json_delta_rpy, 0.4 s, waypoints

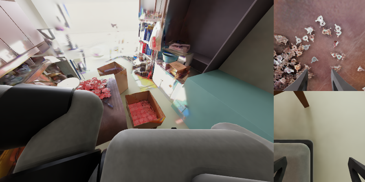R 240 -274 -283, 38 1 -93, 0 -100 -1, 89. L 300 441 54, 19 -13 -97, -55 -83 0, 33. Base. Camera 65 62 563, 69 0 -72, 1 -100 1

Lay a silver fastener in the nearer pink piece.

{"right": {"position": {"x": -0.1, "y": -0.2, "z": 0.0}, "rotation": {"roll": 0.0, "pitch": 0.0, "yaw": -0.1}}, "left": {"position": {"x": 5.3, "y": 3.7, "z": -16.1}, "rotation": {"roll": 0.0, "pitch": 0.5, "yaw": -2.7}, "grip": 0.35}}
